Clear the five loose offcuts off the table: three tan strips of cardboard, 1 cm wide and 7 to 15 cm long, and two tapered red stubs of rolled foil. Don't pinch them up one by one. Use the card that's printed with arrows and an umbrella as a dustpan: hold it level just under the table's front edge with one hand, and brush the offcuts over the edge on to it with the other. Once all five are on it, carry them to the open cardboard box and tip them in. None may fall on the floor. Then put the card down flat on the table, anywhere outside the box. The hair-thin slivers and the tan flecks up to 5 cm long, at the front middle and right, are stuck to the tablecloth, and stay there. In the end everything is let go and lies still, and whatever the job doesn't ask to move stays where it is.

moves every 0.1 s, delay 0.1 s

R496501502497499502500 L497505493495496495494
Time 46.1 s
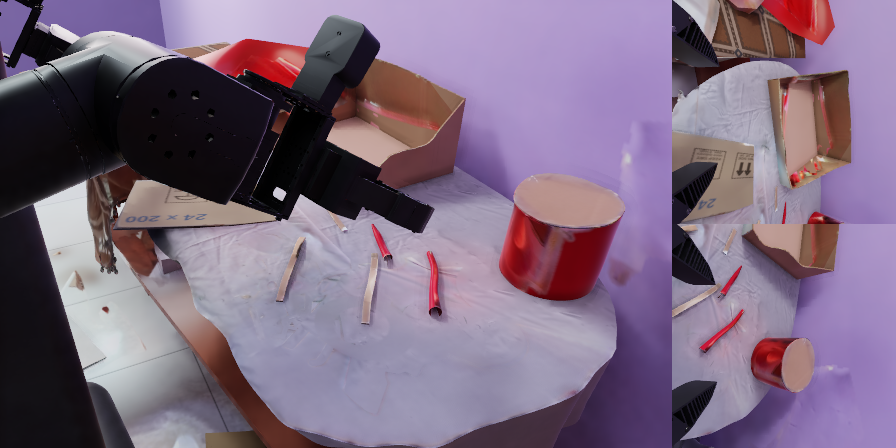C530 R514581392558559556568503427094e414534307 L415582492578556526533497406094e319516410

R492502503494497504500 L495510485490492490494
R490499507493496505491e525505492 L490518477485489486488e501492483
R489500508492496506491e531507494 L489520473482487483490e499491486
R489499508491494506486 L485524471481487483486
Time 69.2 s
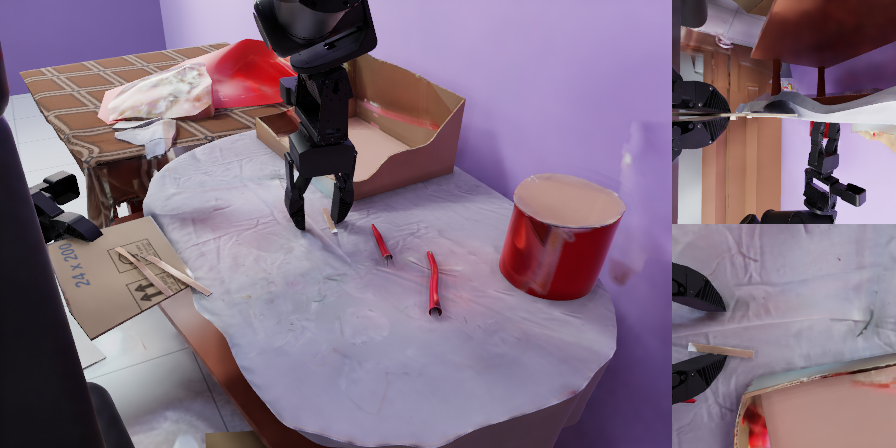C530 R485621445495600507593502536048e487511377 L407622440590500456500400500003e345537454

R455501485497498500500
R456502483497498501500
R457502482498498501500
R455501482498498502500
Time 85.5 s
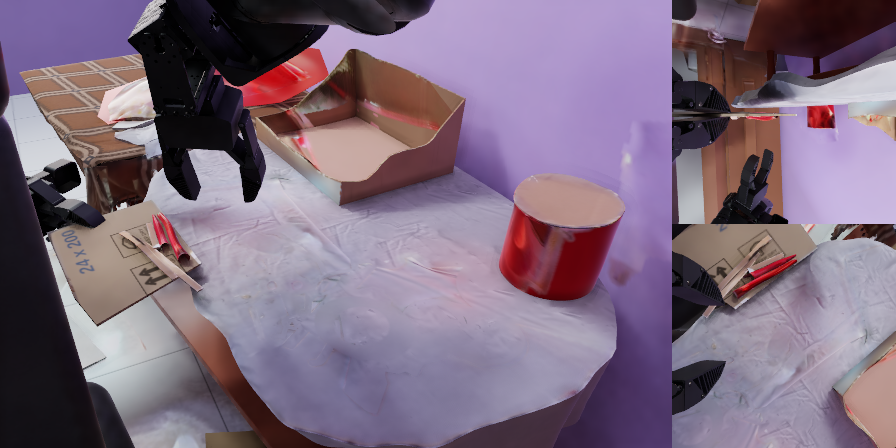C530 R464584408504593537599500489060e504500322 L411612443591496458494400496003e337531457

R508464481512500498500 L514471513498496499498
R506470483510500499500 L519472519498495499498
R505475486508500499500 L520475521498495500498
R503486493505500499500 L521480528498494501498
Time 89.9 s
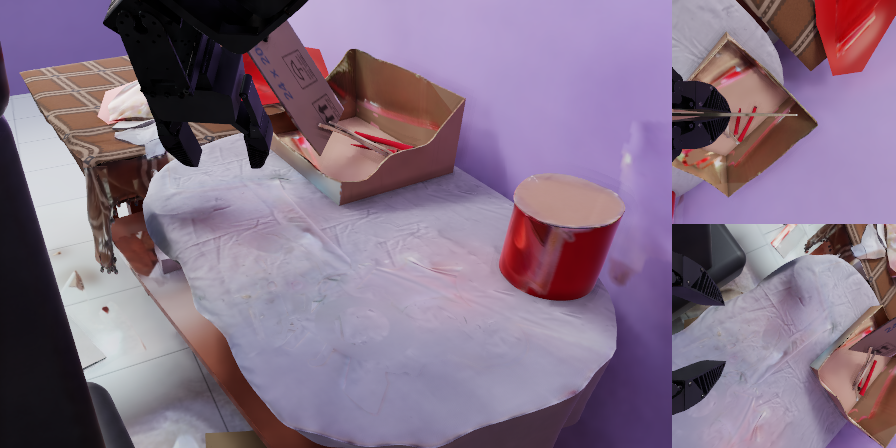C530 R467573401506586550599499490060e501492303 L466569523570567523571438465003e343517482

L494502508
L489503517
L485500525
L483498527500500499498
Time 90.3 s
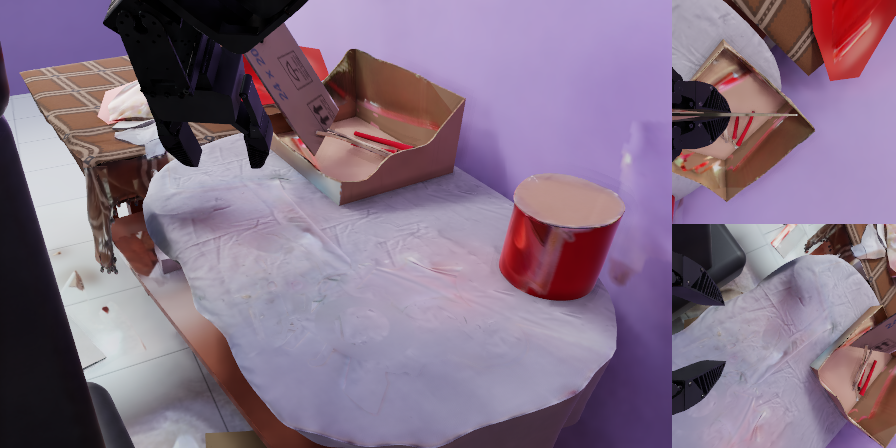C530 R467573401506586550599499490060e501492303 L462570529570568522570438465003e340513484

L482482518496503492498
L481467508493506486498
L479484485492507487498
L478506462491507489498
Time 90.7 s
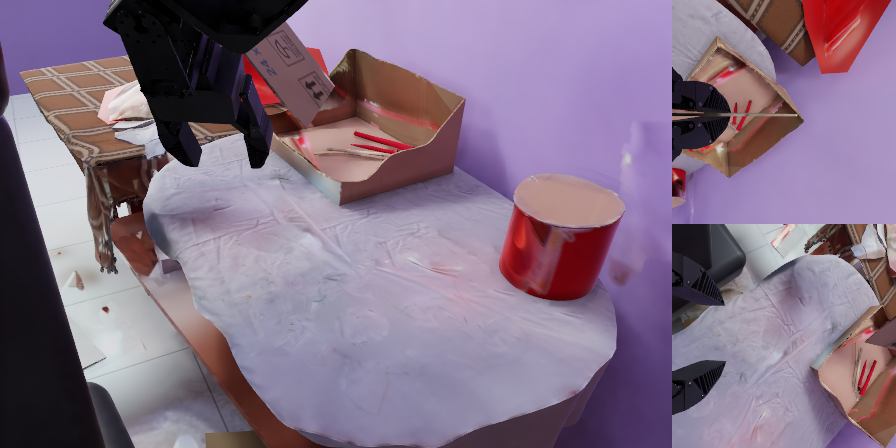C530 R467573401506586550599499490060e501492303 L455562527583555509555424466003e333509481

L480522445490507491498
L482523445491506492498
L483523443490506491498
L483523443490507491498e487513470
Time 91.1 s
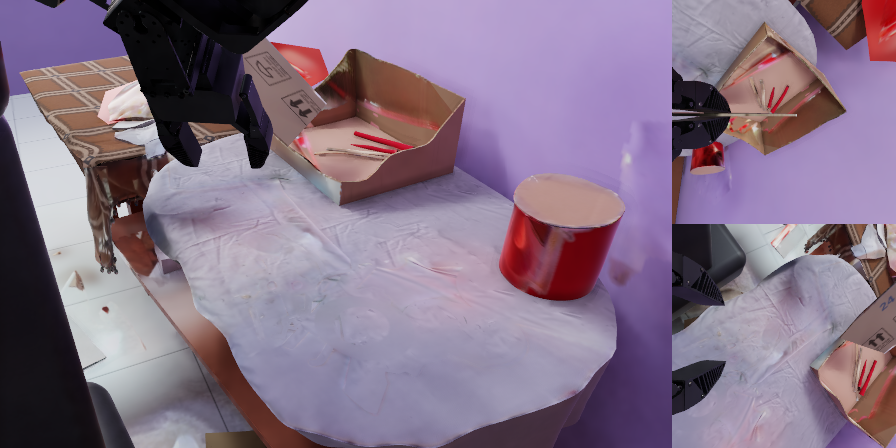C530 R467573401506586550599499490060e501492303 L448571504590544493540413472003e326512471

L484526445491507492498
L486528448491506492498
L492533456492505494498
L497537463493504495498
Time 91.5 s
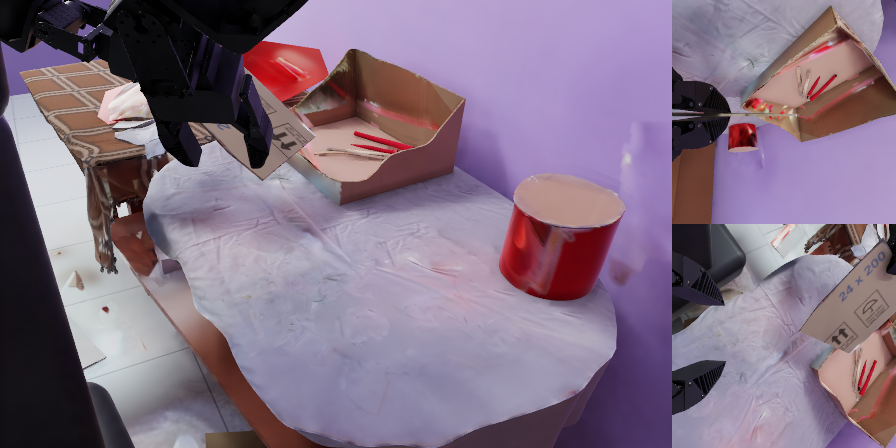C530 R467573401506586550599499490060e501492303 L443584484592533481529407479003e325518463

L504537472494503495498
L507538478494503497498
L509534483496502497498
L508531485497502497498
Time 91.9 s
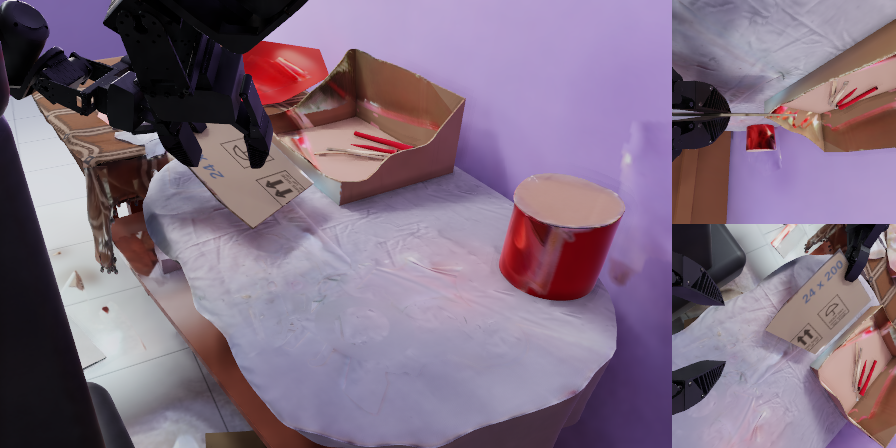C530 R467573401506586550599499490060e501492303 L444599474593527474524404484003e332525461

L506525492498501498498
L504518500
L503508502
L503501501
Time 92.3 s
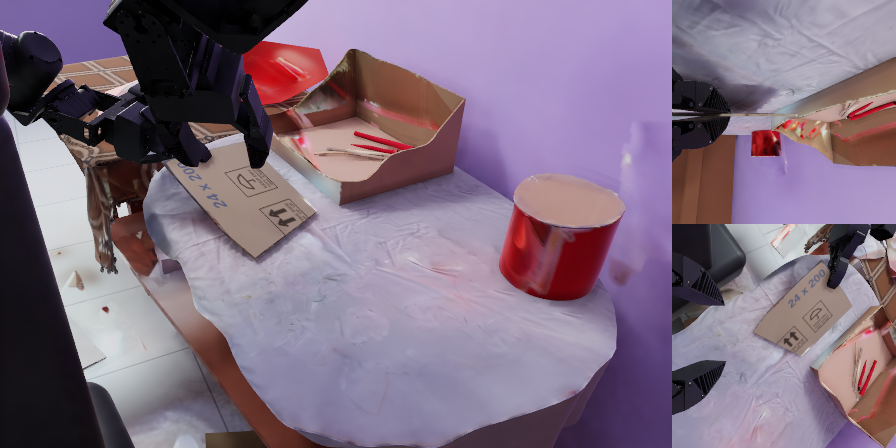C530 R467573401506586550599499490060e501492303 L445606473593526473523404485003e336529460

L503498501
L502498501
L502498501
L502498501
L502498501
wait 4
L500502500500500500517
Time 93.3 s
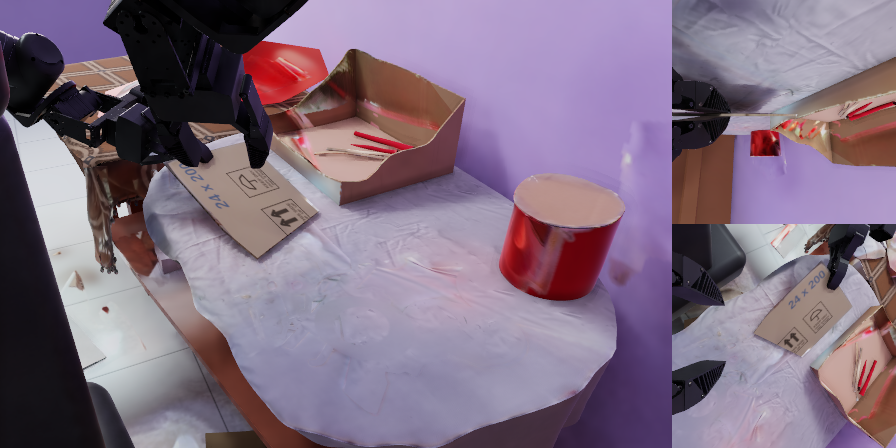C530 R467573401506586550599499490060e501492303 L446605473593526473522404485004e337530460

L500505500500500501517
L497508500500499507521
L496510500501499512513
L494509500502500515516
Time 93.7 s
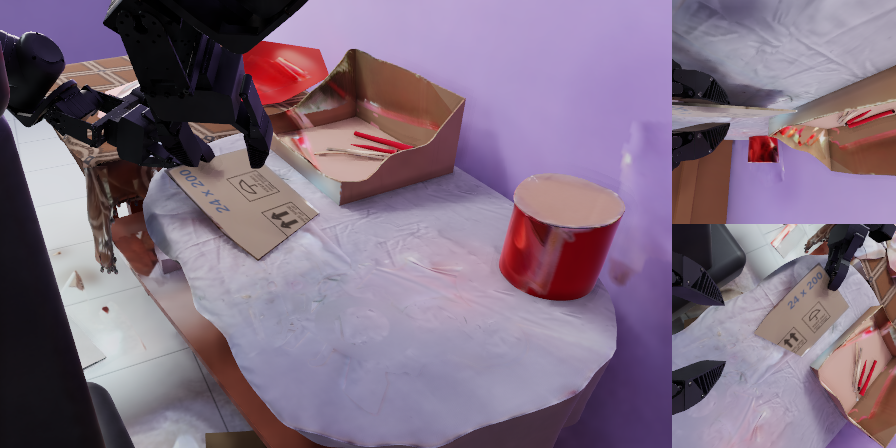C530 R467573401506586550599499490060e501492303 L445608473590537475534407485026e336529460

L493509501502499517511
L493508501502499517516
L493509500502499517512
L490506502501500512511
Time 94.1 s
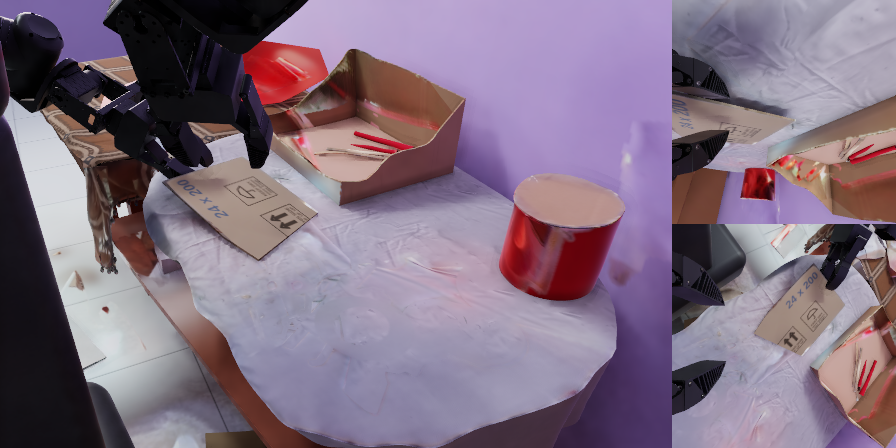C530 R467573401506586550599499490060e501492303 L443612474579558478555418484042e333527460

L486503502500500507506
L479503505501500504500
L477501505
L475488507500500501510
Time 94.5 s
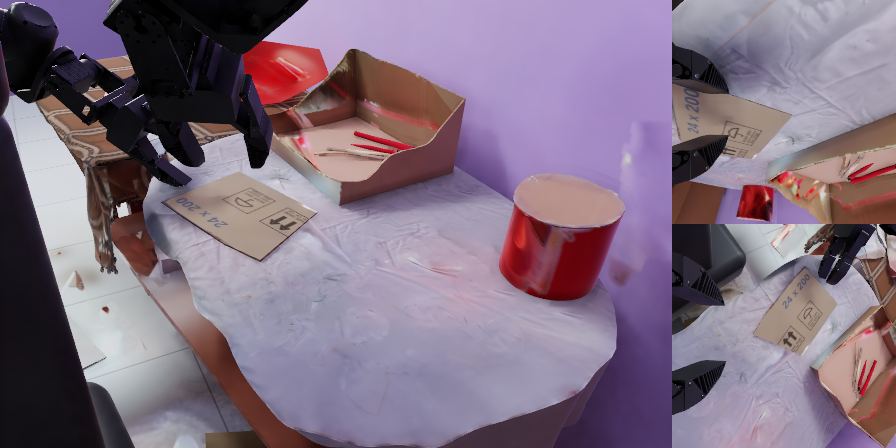C530 R467573401506586550599499490060e501492303 L436611476576561479559421484047e328522461

L475474507500500501510
L477462506501501501519
L479457503500501501515
L484463502500501501517e480478495
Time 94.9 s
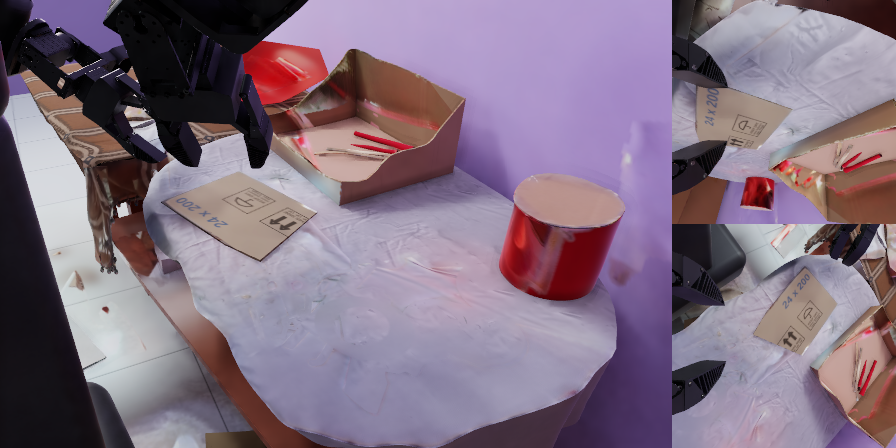C530 R467573401506586550599499490060e501492303 L429597479577560479558420484065e321515462

L486473501501501501510e485485494
L492486501501500501506
L495498500
L498501499
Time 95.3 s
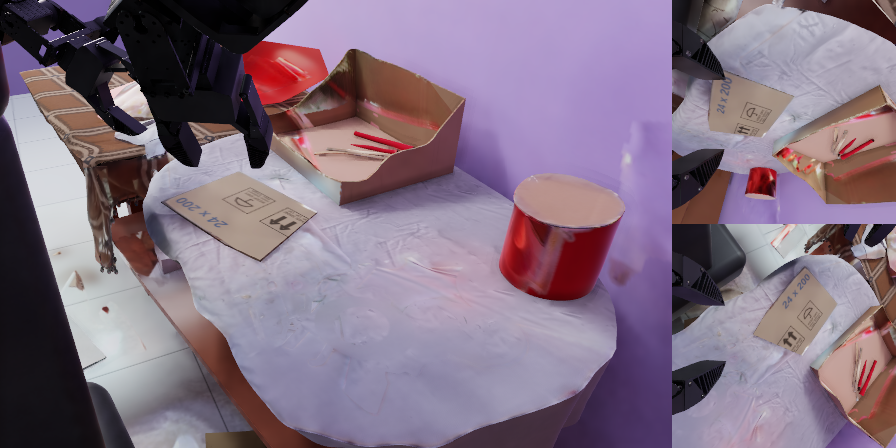C530 R467573401506586550599499490060e501492303 L426590479576561479559421483074e317510460

L498501500
L498501500
L498501500
hold
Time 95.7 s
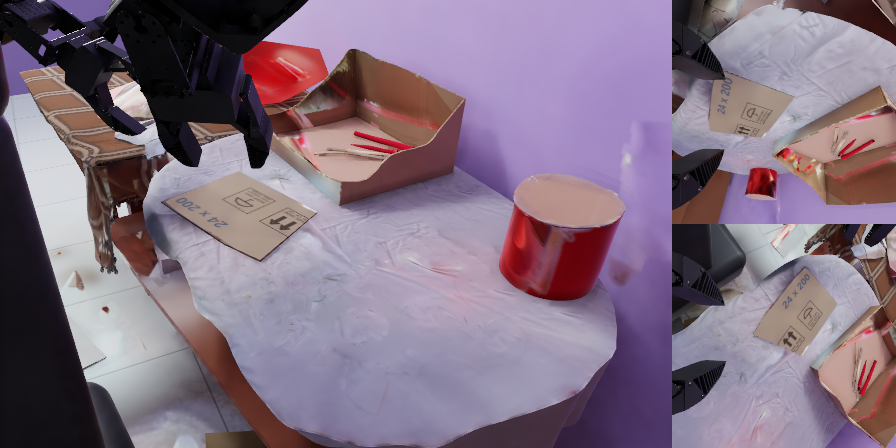C530 R467573401506586550599499490060e501492303 L426590479576562479559421483074e316510460

hold
hold
hold
hold
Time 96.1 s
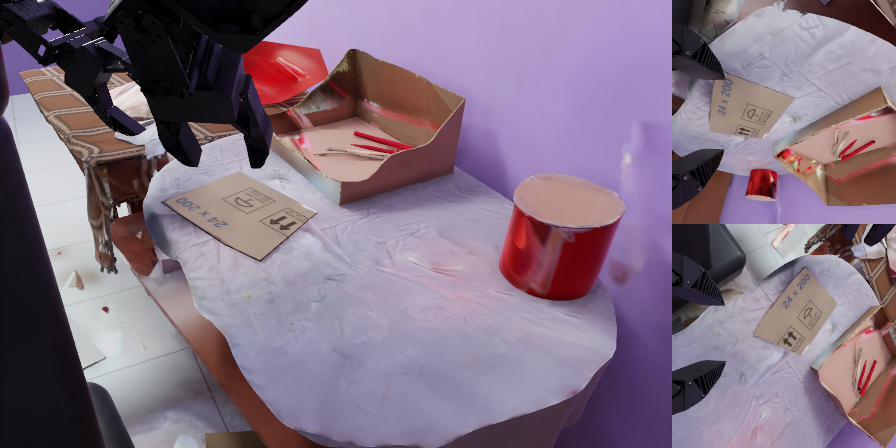C530 R467573401506586550599499490060e501492303 L426590479576562479559421483074e316510460

hold
hold
hold
hold
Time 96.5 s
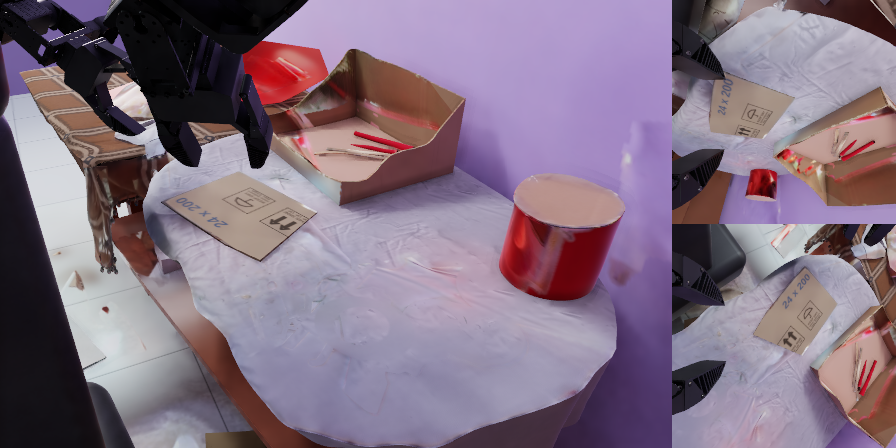C530 R467573401506586550599499490060e501492303 L425590479576562479559421483074e316510460

done
